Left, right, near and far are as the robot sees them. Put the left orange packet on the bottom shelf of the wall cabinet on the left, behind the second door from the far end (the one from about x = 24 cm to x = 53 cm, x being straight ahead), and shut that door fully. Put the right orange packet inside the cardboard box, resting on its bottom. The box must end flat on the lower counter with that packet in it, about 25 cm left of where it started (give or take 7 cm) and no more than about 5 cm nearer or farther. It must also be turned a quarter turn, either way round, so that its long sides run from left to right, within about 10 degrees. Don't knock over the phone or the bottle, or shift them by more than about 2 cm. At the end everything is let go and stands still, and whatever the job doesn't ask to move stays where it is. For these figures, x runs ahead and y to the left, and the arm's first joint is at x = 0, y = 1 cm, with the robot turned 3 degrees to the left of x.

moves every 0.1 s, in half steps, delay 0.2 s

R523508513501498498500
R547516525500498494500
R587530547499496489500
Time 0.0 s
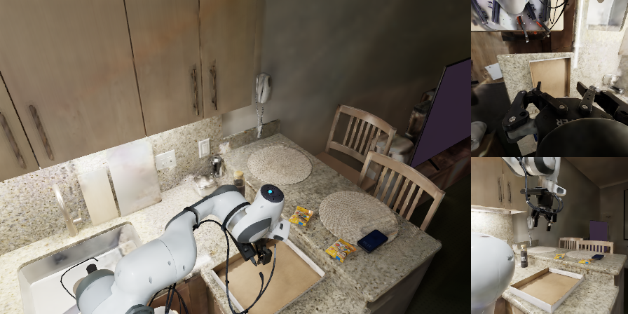C535 R514743448488597521451476584087e432679355

R622540562498494485500
R647546576497492482500
R663548586497490481500
R672550591495490480500
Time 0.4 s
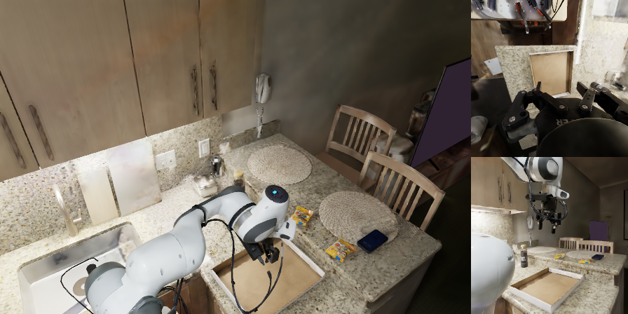C535 R524747453493597522449478583087e438676360

R677548590495490480500
R677548590495490480500
R678546590495490480500
R678546590497490481500
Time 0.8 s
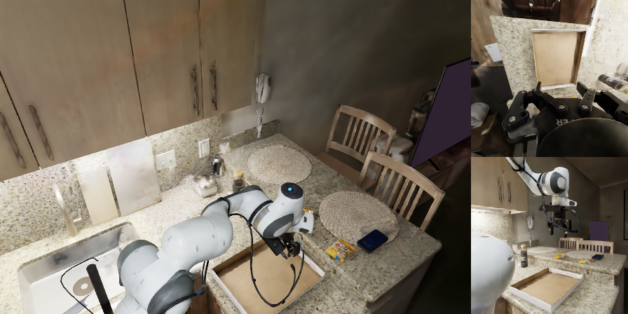C535 R545756465502598521444484581087e453673374

R678546590497488481500
R678548590497490481500
R678548590498490479500
R674552591497490481500
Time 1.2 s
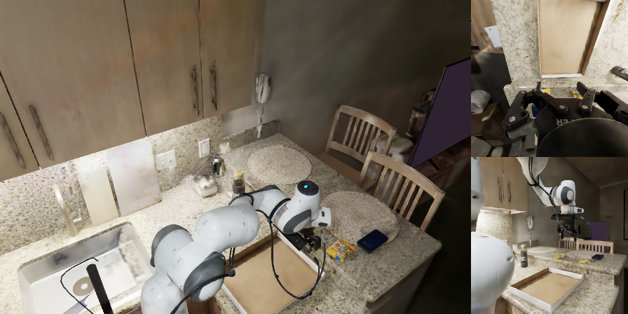C535 R568763477511597520440490579087e471676388

R670554590498492483500
R665558587498492485500
R661562586499494487500
R654566582499494489500
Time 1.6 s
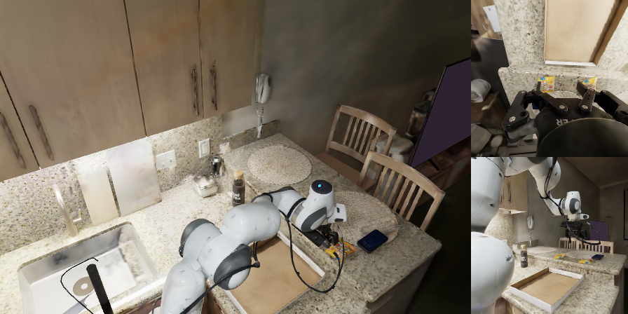C535 R589772489518596520437496577087e487685401

R648568582498496491500
R630562571498496493500
R614554562497496495500
R580532541
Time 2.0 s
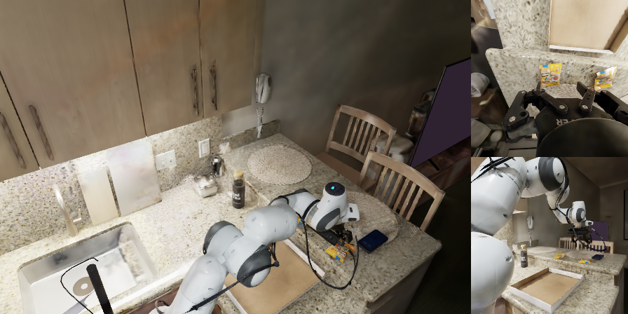C535 R607782500522595521436498577087e501699412

R556512524
R535496510
R524488502
R517486498
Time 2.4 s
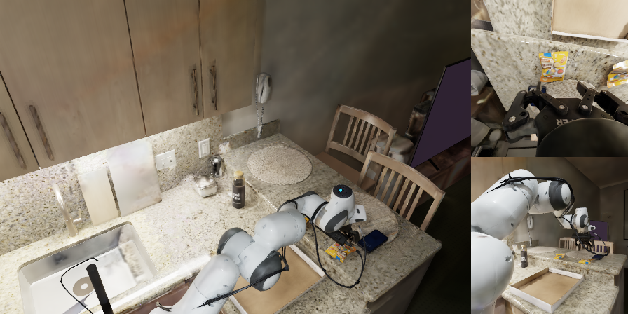C535 R617790506523595521435498576087e509712418

R514490495
R513494497
R511498499
R506500500
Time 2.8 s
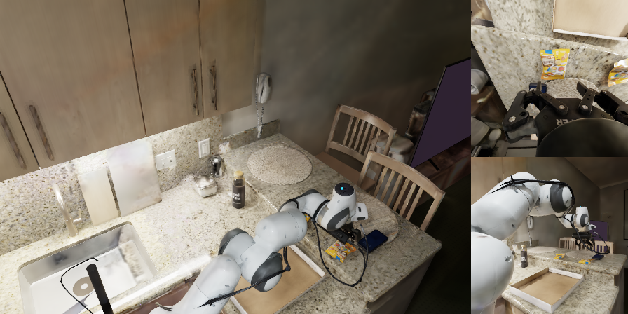C535 R619788506523595520435499576087e510714419

hold
hold
hold
hold
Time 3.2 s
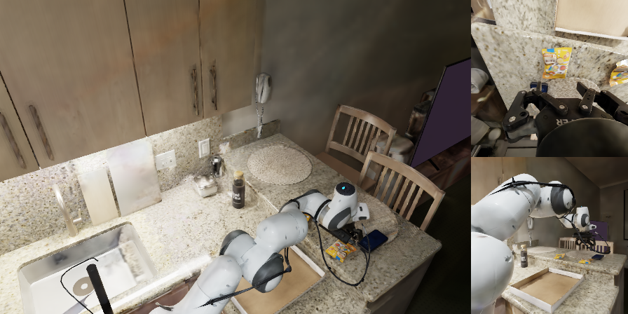C535 R620788506523595520434500575087e511715419

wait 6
R497524497500502500500
R497550495500504500500
R495574495
R499590496502506499500
R502586499503506497500
R504576501503506497500
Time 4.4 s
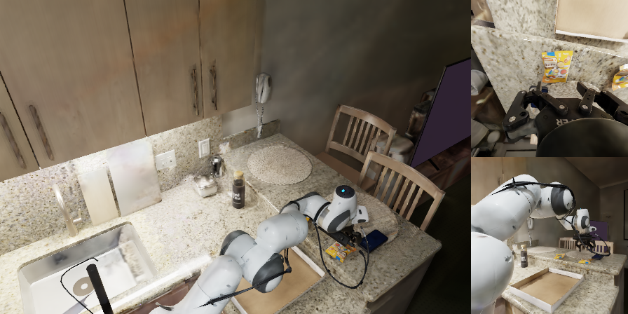C535 R619794506522596519434500575087e511716419

R505558504503506497500
R505544504505506497500
R505536504505506495500
R505534504505506495500
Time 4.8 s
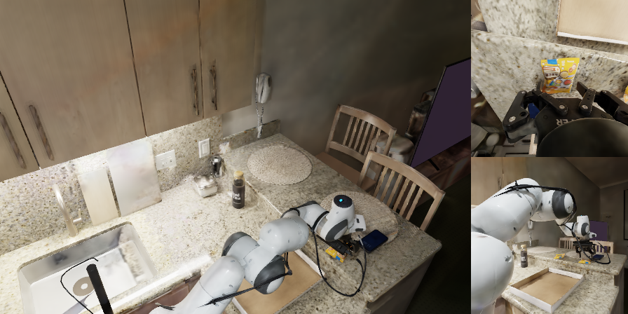C535 R619805505521596518435500576087e512719420

R503526503505506497500
R503518503503506497500
R503510505505506497500
R505506505505506497500
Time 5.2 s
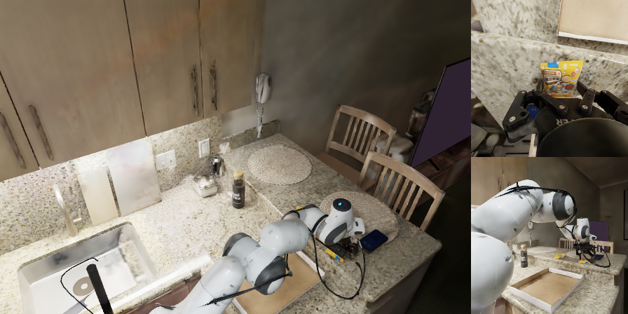C535 R619809505522596518435500576087e513720420

R505506505505506495500
R505506505505506497500
R501506502503504497500
R499504502
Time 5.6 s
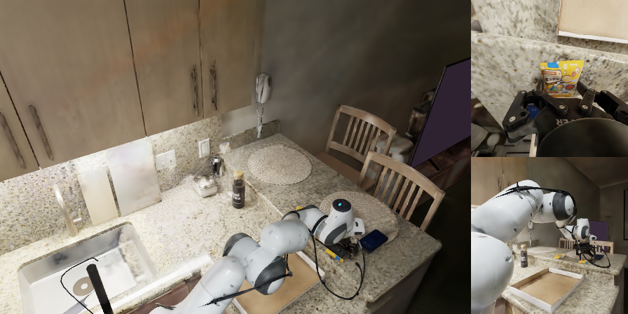C535 R619809505522596519435500576087e513720421

hold
hold
hold
hold
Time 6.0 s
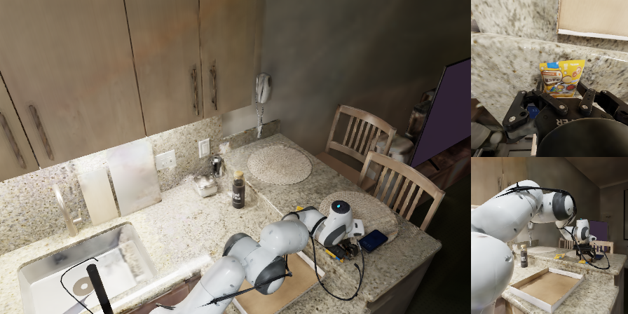C535 R620810505524595520436500577087e513720421

hold
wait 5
R498498499499500502460
R498498499499500502460
R498500499499500502460
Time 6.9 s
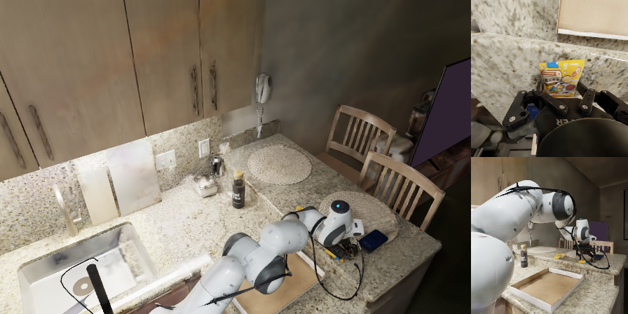C535 R620810506524595520436500577086e513720421

R496502499499500502460
R496502499499500502460
R496502499499500502460
R496502499499500502460
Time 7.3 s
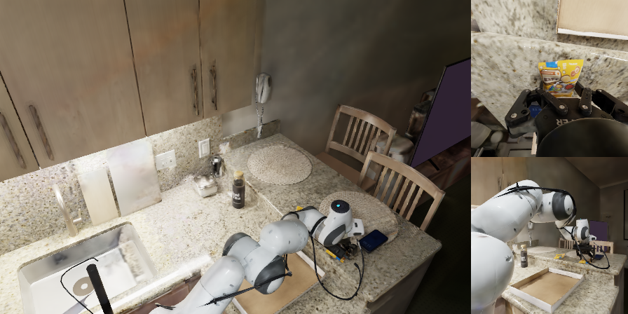C535 R620809506524595520436500577077e513720421

R497502497
R497502497
R497502497
R499502498
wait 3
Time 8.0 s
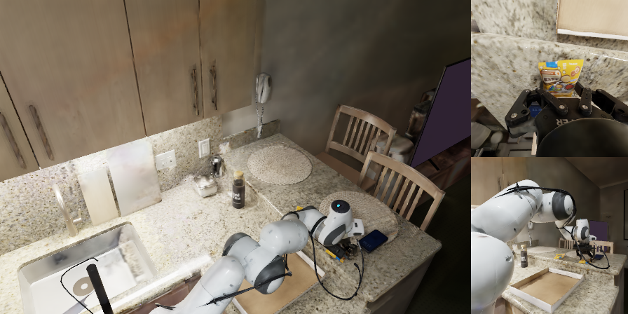C535 R619809506524595520437500577076e513720421

hold
R497472497
R493444496
R474410491
R454384487499500502490
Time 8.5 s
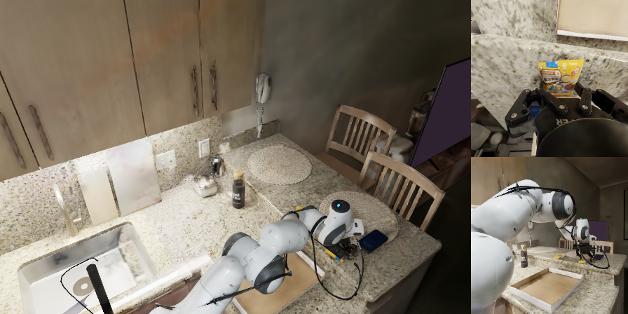C535 R619809505523595519437500577076e512719420

R402404479495500505490
R355434475491502510490
R322470470489502511490
R307492464489502511490
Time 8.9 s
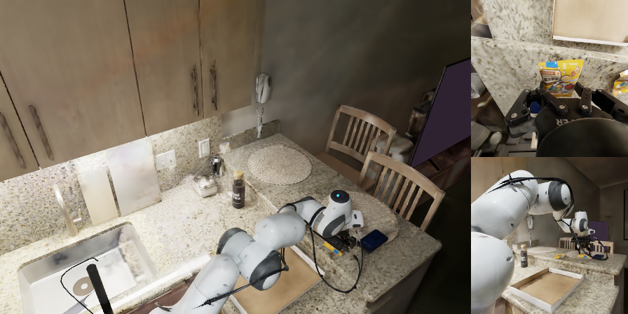C535 R612796504521596518436499577076e507710418

R305502455487502511490
R308502452487504509490
R320518455488504507490
R328534461491502504490
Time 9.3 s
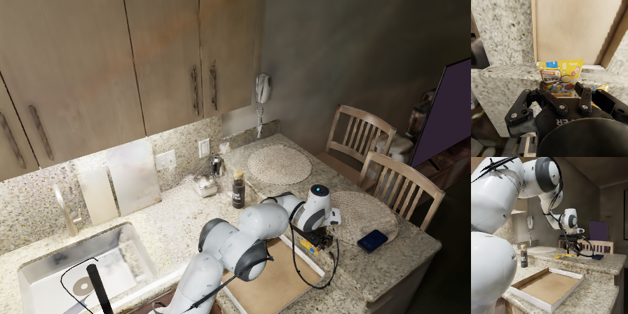C535 R585795502512599513437498577076e495696414

R356570473494502500490
R384598485
R414622497502500494490
R432636506502500492490
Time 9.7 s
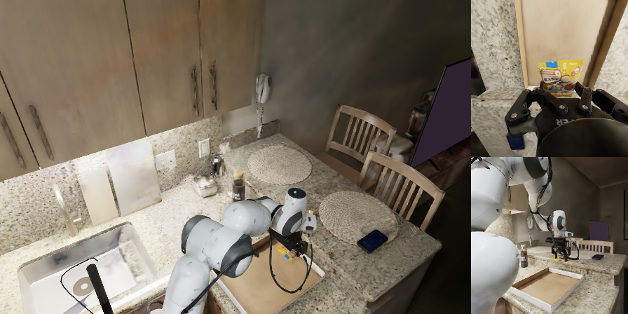C535 R559802497505600506438499578076e485688410

R459628514505500491490
R478620521505500491490
R495596526506498491490
R509576527506498491490
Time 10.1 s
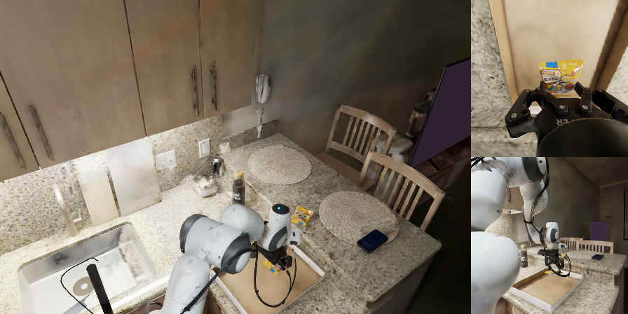C535 R546822494504600504438500579076e485690414

R515552529506498491490
R517538529506498491490
R517522529506500491490
R519510530506500491490
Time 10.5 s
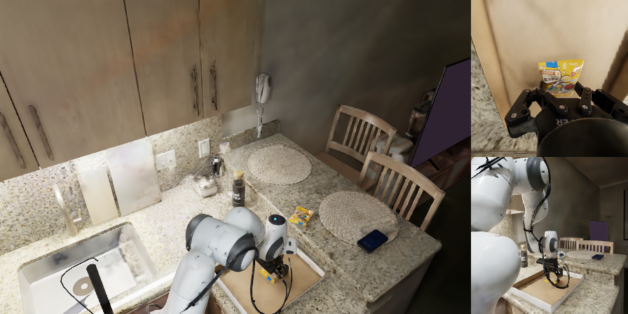C535 R544834494505600504438500578076e488694418

R519502530506498491490
R518500532506498491490
R519498530506498491490
R517500529506498491490
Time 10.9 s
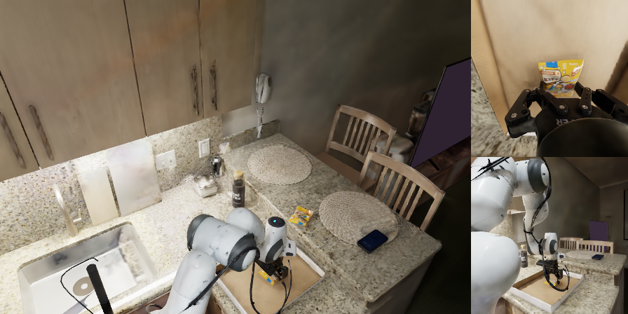C535 R544836494505600504438500579076e488695419

R513500527504498495490
R509504521
R505504514
R502502507
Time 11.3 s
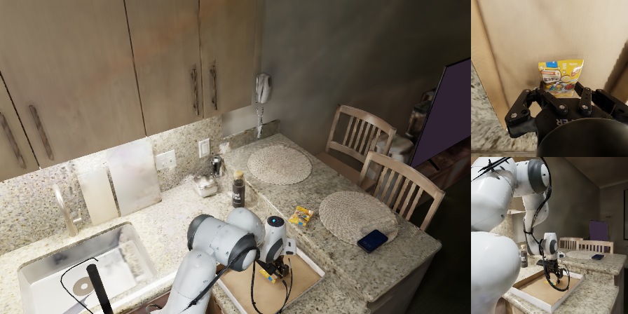C535 R546836496508600506437500578076e489696420

hold
hold
hold
hold
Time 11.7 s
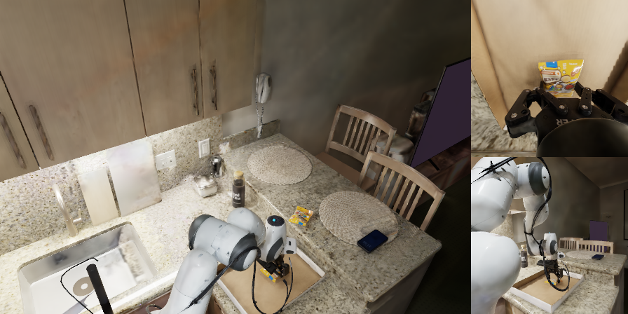C535 R546836498508599506437500578076e489697421

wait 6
R499498498500502500514
R499498498500502500512
R499474498500500500512
R499452498500500500506
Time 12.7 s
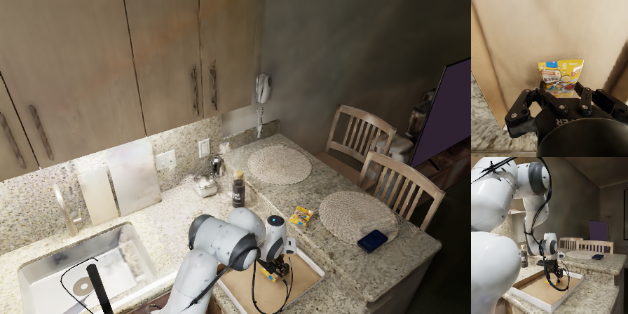C535 R546836498508599506437500578079e489697421

R485424508
R469408514
R439404533498500501492
R418410550497500503492
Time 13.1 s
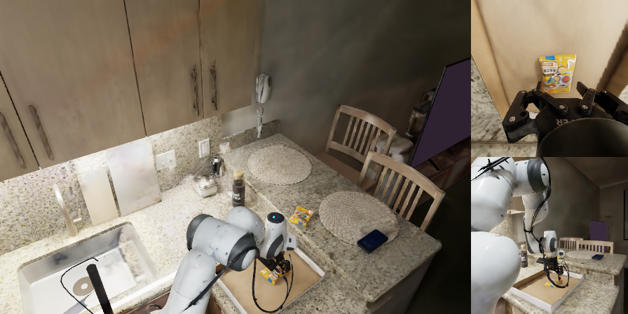C535 R546830499509599507438500578088e487694419

R397438565495502505484
R390464576492504508490
R393498581489506509480
R399522582487508511488
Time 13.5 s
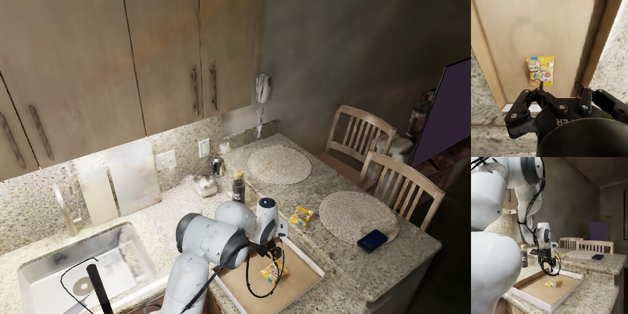C535 R535818508507599508438499578073e481690416

R417536577487508511482
R431542570489508511492
R462536550492506508494
R483526531494504507500
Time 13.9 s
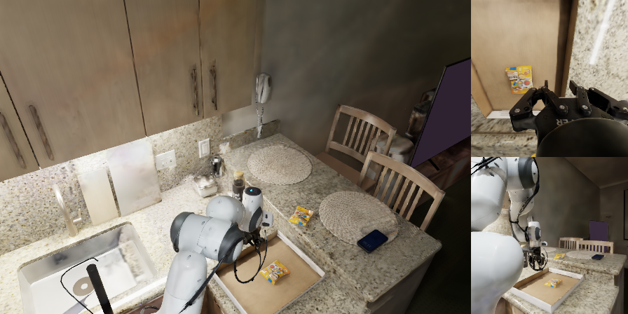C535 R519817518503600503440499580053e478692421

R495516517495502505500
R499510510496502505500
R498508508
R496508505
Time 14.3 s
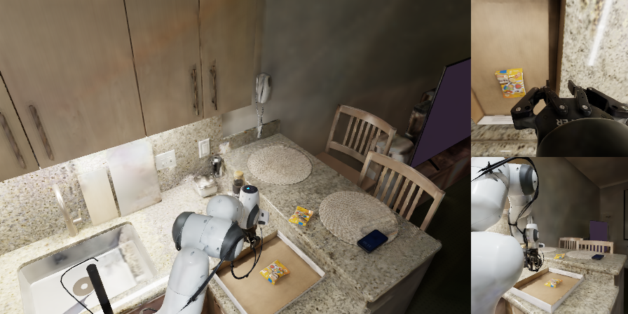C535 R515820523502600501442500581050e478695425

R496508505
R498508506
R499506504
hold
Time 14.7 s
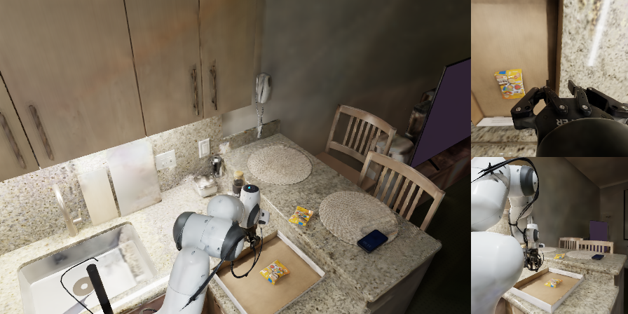C535 R515821523500600500443500582050e479696426

hold
hold
R501496498
R501496498
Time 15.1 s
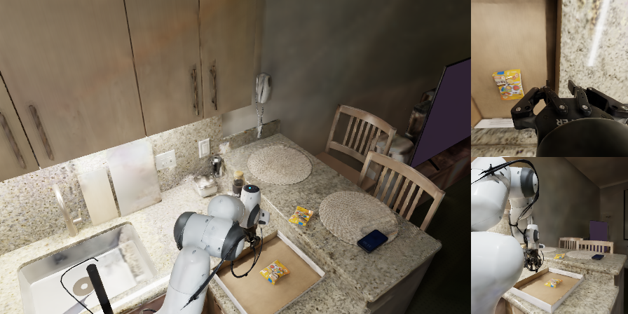C535 R515822524499600500443499582050e479697427

R501496496
R499498496
R499498498
R499498498
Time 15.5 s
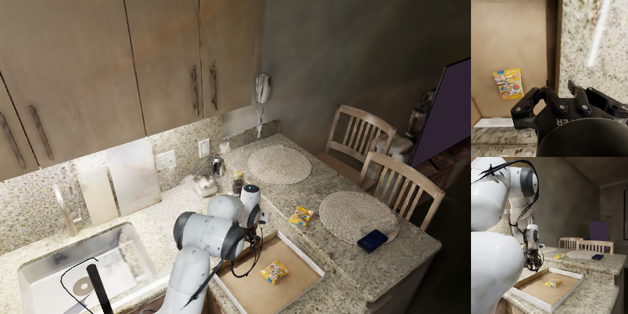C535 R515822524499600500442500582050e479697427

R499498498
R496516499500498500500
R495534503500496500500
R495554503500496500493
R496570505501498498493
R500576508502498499486
R503576511503498497492
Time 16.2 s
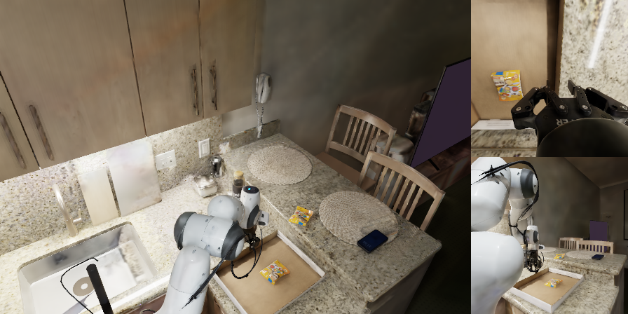C535 R514825523499600499441500581046e479698428

R506556514505500497460
R508534515505500495465
R510516517505500495468
R510508517505500495478
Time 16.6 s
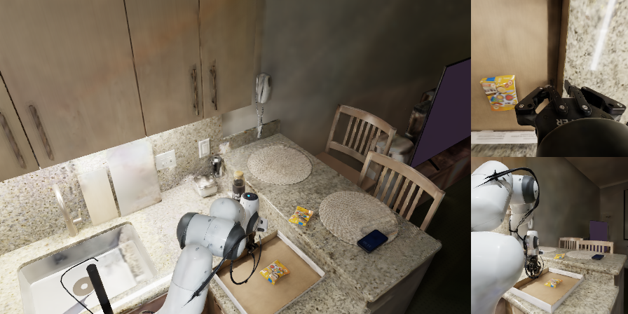C535 R513834522498600498441501581027e480702431

R510506517505500495488
R508506515505500495500
R506508514
R506506510
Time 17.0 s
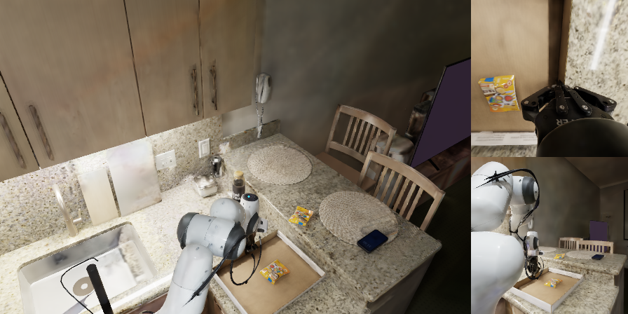C535 R514834523498600498441500581004e480702431

R505506505
R503506503
R502506501
R502506501
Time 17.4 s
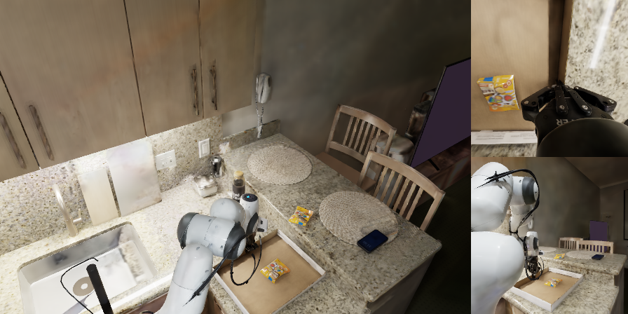C535 R514834524500600500440500580004e480702432

R500506500
R500506500
R500506500
R501506498
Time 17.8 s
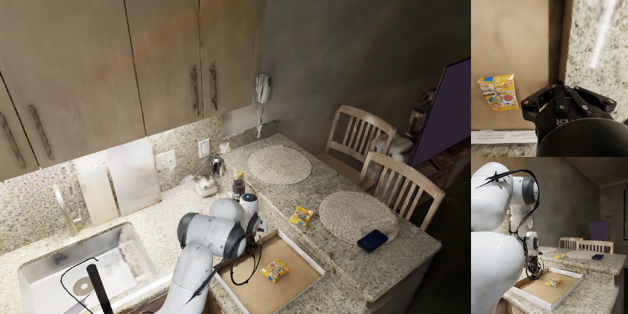C535 R514834524500600500440500580004e480703432

R477504492499492502496
R454504485499484502496
R423504477499474502496
R397502468499466502496
R374502453497458503496
R364502442495454505496
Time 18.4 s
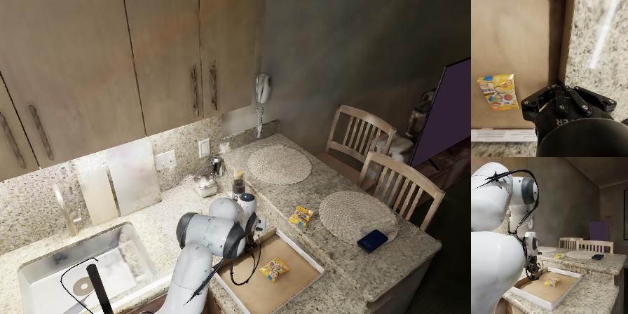C535 R512834526502600501437500577004e479702432

R363502431495450505496
R369502427495446505496
R382502424495446505496
R394502423493446504495
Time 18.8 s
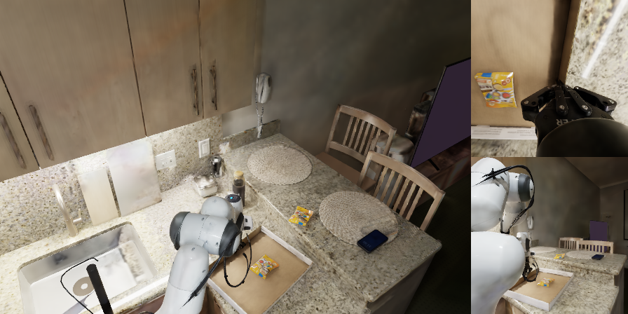C535 R496835525502600502423500564004e475699430

R410502428495448505495
R421500431495450503495
R431500433495450503495
R439500436495450503495
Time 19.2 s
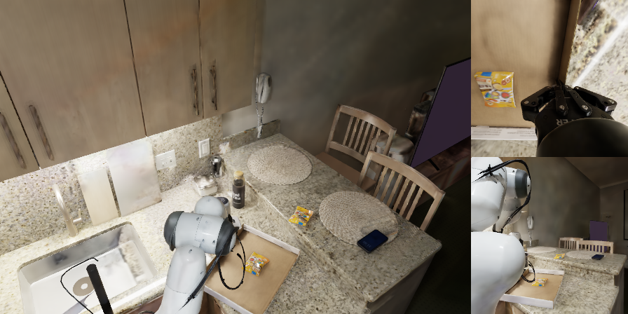C535 R483835521501600502411500545005e472696428

R446500440495450503495
R452500441495450503495
R460500443496450501495
R468500443496450501495
